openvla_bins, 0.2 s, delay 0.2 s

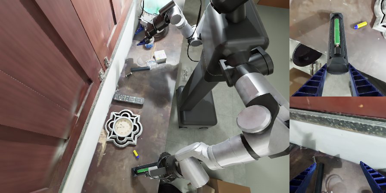R -54 -400 984, -83 33 45, -13 -90 41, 103. L 83 366 747, -33 43 84, -24 -90 37, 48. Camera 964, 0 -39 -92

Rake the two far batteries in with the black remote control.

128 128 128 128 128 128 255 139 115 133 127 121 114 91
